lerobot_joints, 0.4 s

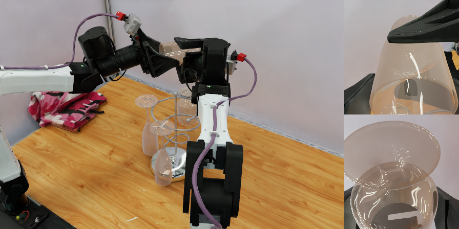R joints 27 106 99 6 -20 90, 463 34 395, 68 73 -2, -4 1 -100, 67. L joints -26 88 73 29 14 -2, 437 48 394, 74 -63 23, -65 -76 0, 68. Camera -237 -397 820, 66 43 -62, 55 -84 0
{"right_j1.pos": 27.2, "right_j2.pos": 105.9, "right_j3.pos": 99.3, "right_j4.pos": 5.9, "right_j5.pos": -19.9, "right_j6.pos": 90.4, "right_grip.pos": 72, "left_j1.pos": -26.3, "left_j2.pos": 87.8, "left_j3.pos": 72.8, "left_j4.pos": 28.8, "left_j5.pos": 14.3, "left_j6.pos": -2.3, "left_grip.pos": 73}

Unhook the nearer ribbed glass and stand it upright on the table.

{"right_j1.pos": 26.4, "right_j2.pos": 102.7, "right_j3.pos": 95.5, "right_j4.pos": 6.4, "right_j5.pos": -21.0, "right_j6.pos": 90.1, "right_grip.pos": 100, "left_j1.pos": -26.2, "left_j2.pos": 87.8, "left_j3.pos": 72.5, "left_j4.pos": 29.1, "left_j5.pos": 14.5, "left_j6.pos": -2.4, "left_grip.pos": 55}
